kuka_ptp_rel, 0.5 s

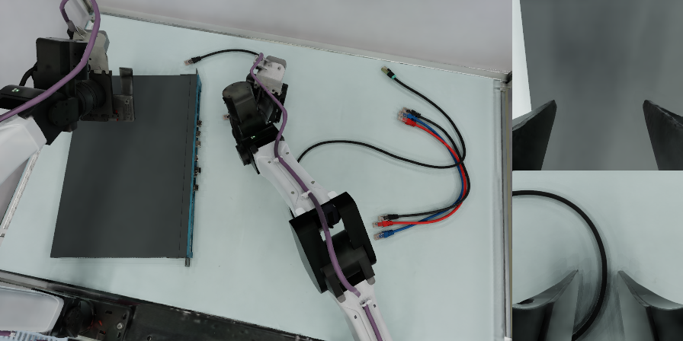R joints 38 152 119 2 42 23, 577 17 30, 91 -14 -38, -16 -99 -1, 40. L joints -1 99 75 -29 -13 -4, 425 340 137, 59 21 -78, 19 -97 -12, 88. Camera 155 -39 752, 29 7 -95, 20 -98 -1

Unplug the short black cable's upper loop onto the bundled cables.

R: PTP_REL {A1 0.02, A2 -0.04, A3 0.02, A4 -0.09, A5 0.02, A6 0.02}
R: GRIP(40.2)
